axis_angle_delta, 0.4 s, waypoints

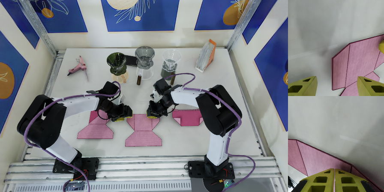R 256 -24 13, -14 54 -83, 3 -83 -55, 0. L 238 92 31, 0 -56 -83, 7 -83 55, 46. Camera -124 -14 851, 52 2 -86, 3 -100 -1

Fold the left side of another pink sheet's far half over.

right position: 0.1 -0.4 -1.0; rotation: -0.67 -0.58 -0.47 2.7
left position: 0.5 -0.1 0.1; rotation: -0.26 -0.97 0.05 1.7; gripper: 4.6
